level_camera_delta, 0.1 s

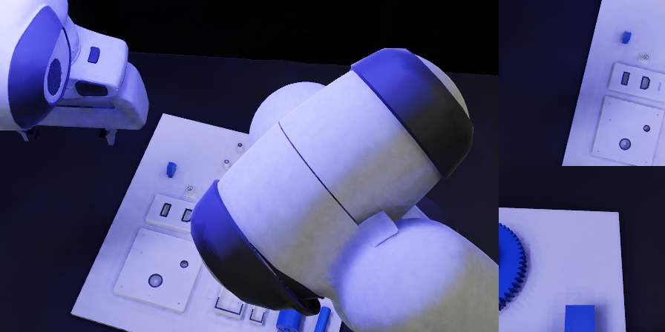R 166 930 519, 12 88 47, 97 0 -26, 23. L -216 661 468, 0 100 -1, 100 0 -6, 78. Camera 958, 0 84 54, 100 0 0

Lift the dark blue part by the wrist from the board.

R500500500500500500501
